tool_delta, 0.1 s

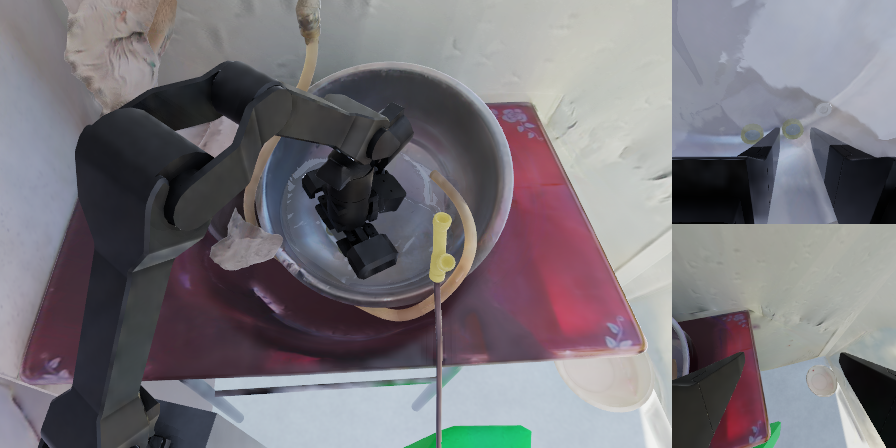R 461 232 242, 17 62 76, 98 -1 -21, 86. L 16 570 333, -1 100 -1, 46 -1 -89, 27. Camera 533, 0 84 54, 100 0 0

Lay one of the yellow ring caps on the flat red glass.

R500500500500500500500 L499500507499500501501
